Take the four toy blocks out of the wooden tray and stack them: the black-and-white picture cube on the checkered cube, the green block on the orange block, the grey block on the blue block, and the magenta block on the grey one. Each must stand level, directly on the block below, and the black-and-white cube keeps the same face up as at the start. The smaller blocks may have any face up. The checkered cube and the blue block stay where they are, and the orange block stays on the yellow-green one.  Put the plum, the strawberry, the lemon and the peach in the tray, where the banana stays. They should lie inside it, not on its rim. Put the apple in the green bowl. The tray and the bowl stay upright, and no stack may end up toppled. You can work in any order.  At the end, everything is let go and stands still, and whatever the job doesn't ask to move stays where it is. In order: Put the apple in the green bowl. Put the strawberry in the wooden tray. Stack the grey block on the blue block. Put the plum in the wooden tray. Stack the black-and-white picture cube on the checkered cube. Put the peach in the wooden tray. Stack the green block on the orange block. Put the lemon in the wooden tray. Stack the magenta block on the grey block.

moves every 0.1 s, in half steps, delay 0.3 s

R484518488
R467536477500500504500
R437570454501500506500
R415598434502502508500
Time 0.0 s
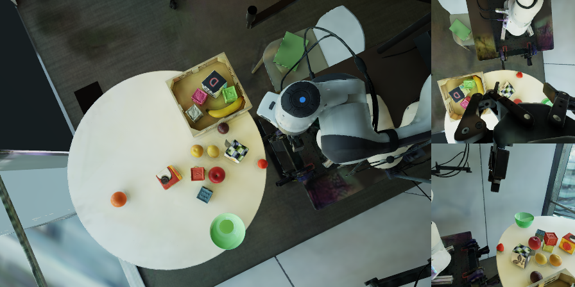C587 R558713271521598497528491404088e662651285

R397620419503504510500
R389632412503504510500
R384636410503504510500
R385638412500504509500
R384638415500504509500
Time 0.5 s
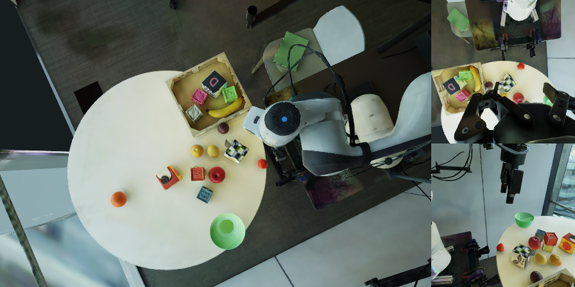C587 R546727263515599498529494405088e654649283

R385640417500506509500
R389644419502506508500
R389646419502506508500
R390650423502504508500
R390656425502504508500
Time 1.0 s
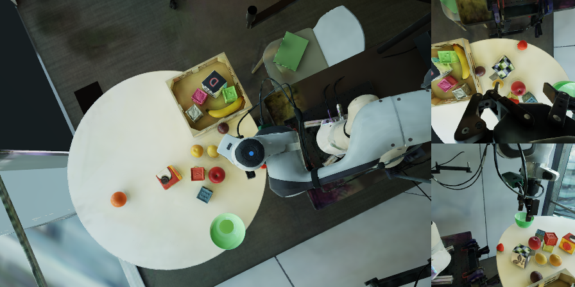C587 R524756247507600499529497404088e629647273

R405658437501504506500
R417658447501504506500
R439630462
R456602474
R470558482
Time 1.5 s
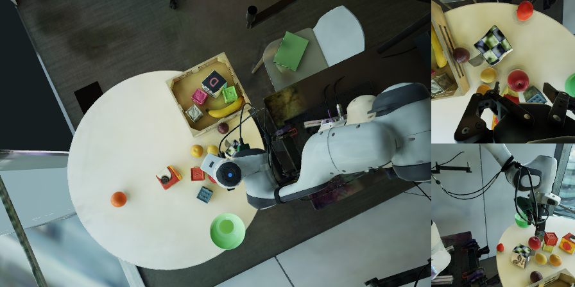C587 R508784235501600501528500404088e606652261

R477522487
R483500489
R487492489
R490492490
R494494492
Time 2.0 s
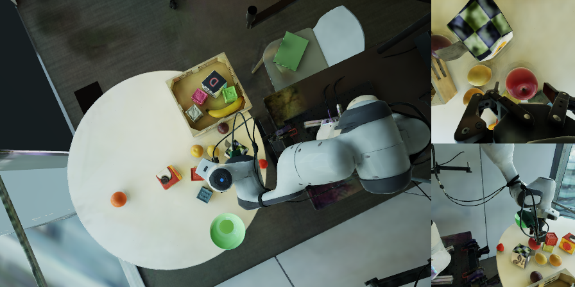C587 R504798233501600502528502404088e594659255

R496496493
R497498495
hold
hold
hold
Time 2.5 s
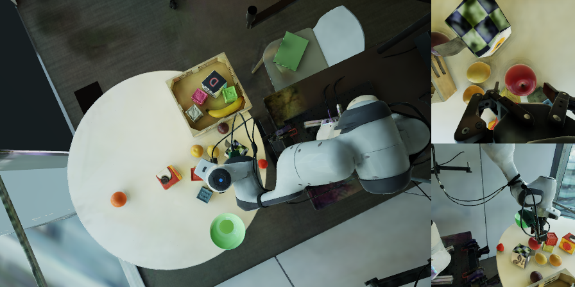C587 R503797232500600501527501404088e593659255

hold
R497520499
R494538497
R494552497
R490558498
R490552498
R489542501
R489530501
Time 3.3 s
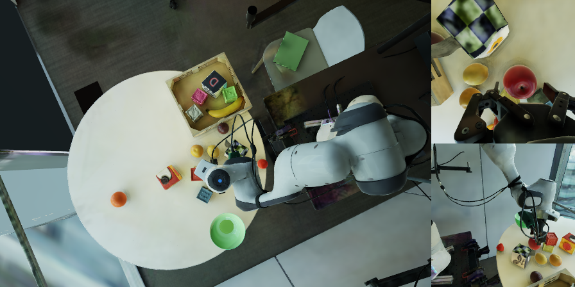C587 R503802231501600501526500403088e591661253

R489520501
R491512500
R492506502
R496504502
R499502503
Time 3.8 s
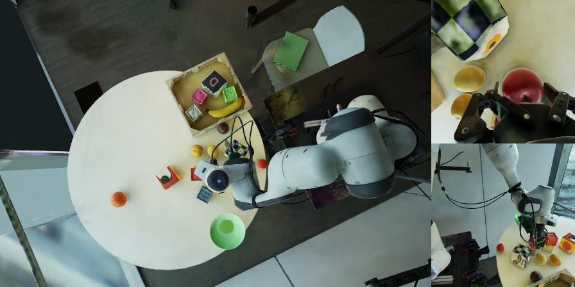C587 R503808231501600501526501403088e587664252

R499502503498498501460
R500502504498498501460
R500502504498498501460
R503502505499498503460
R514486509498498501460
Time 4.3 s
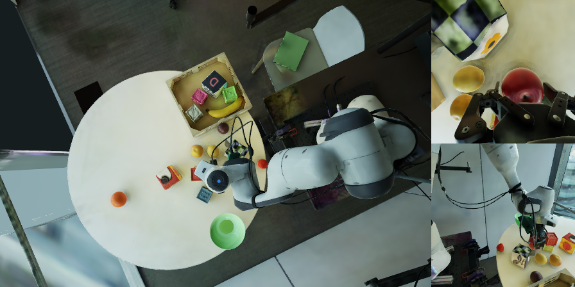C587 R503808231501600501526501403076e587664252

R524468512498498501460
R524422512498498501460
R524378510
R527344495
R531330481
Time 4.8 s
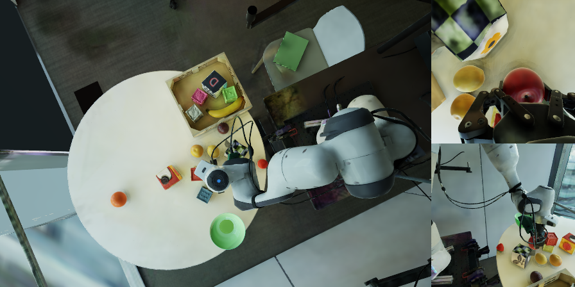C587 R503807231501600500525500403073e589662253

R537354433
R540386388
R539432345506500499490
R533468321507500501490
R531502316507502501490
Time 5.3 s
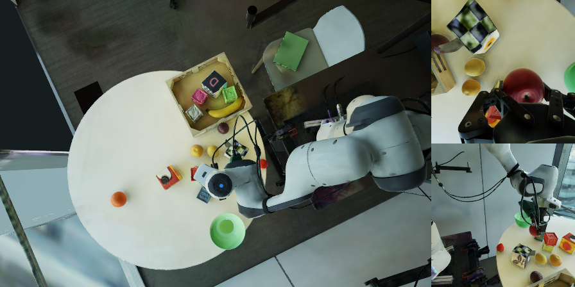C587 R505782222500600497525497403073e600655255

R528524319509502500490
R518560338508502498490
R507588356509502500490
R495620405509502500490
R483642448508500502490
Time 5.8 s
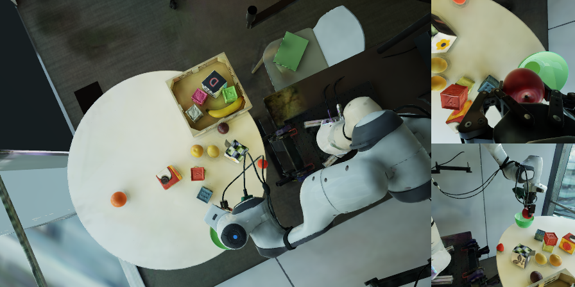C587 R514779185500600497524497403073e601658247

R477630483505500504490
R479608502505498504490
R480562506503498505490
R482524505503498505490
R481500503501498506490
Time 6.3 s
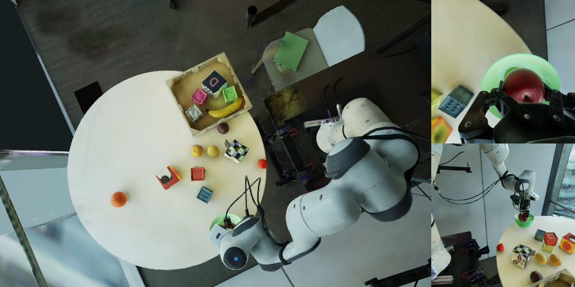C587 R516802172503600499523499403073e592668235

R484492504501498506490
R485492506503498505490
R488494507
R490496507
R494496506
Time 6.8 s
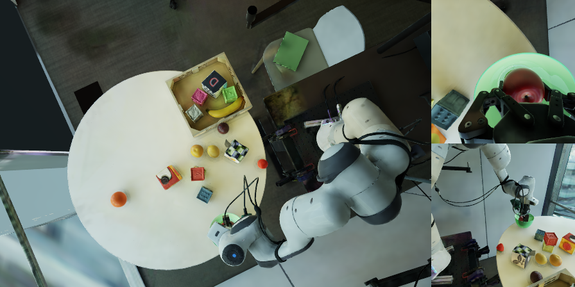C587 R515806172502600499523499403073e590671233

R498498505
hold
hold
hold
hold
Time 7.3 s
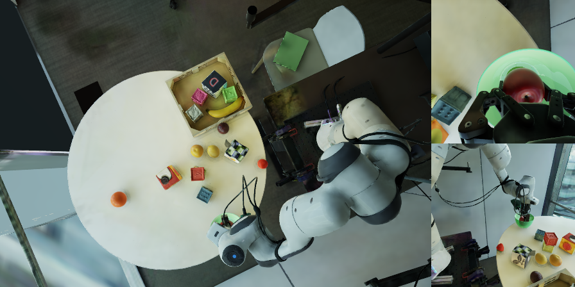C587 R514806173500600501524501403073e590671233

R503500501500500500515
R503500501500500500515
R503500501500500500515
R503500501500500500510
R508482507
R516466512
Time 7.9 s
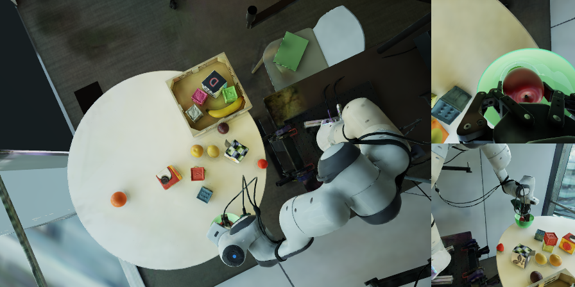C587 R513805173500600501524501403087e590671233

R520432516
R523402522
R541394555501500497481
R560396586503500496481
R581426629503498496484
